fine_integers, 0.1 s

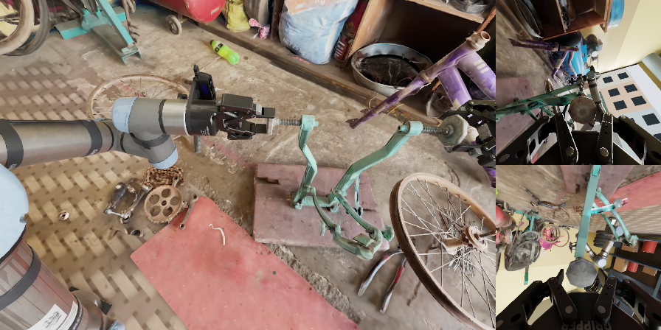R 592 -278 406, -26 97 0, -95 -26 -19, 76. L 497 77 407, 26 -96 0, -24 -7 97, 61. Camera 152 4 751, 54 19 -82, 33 -94 -1
59219,-27810,40566,-14577,9119,12664,7562,49743,7668,40671,15898,94,4089,6067

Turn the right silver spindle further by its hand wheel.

59238,-27808,40538,-14574,9124,12669,7560,49842,7565,40589,15782,-4378,8354,3946
